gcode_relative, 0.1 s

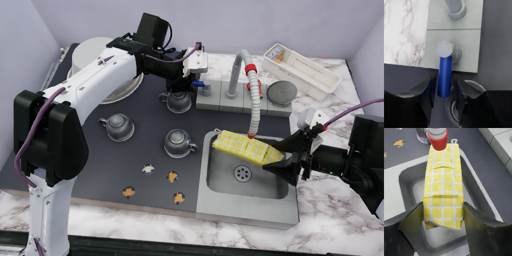R 254 -185 164, 42 84 -34, 89 -45 -3, 57. L 493 7 148, 16 -80 -58, -96 0 -27, 24. Camera 3 1 695, 52 1 -85, 1 -100 0

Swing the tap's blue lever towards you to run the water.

T1 G91 G1 X0.1 Y-0.2 Z-0.5 A-0.2 B0.0 C0.0 S16.4
T2 G91 G1 X0.0 Y0.0 Z0.0 A0.0 B0.0 C0.0 S0.0
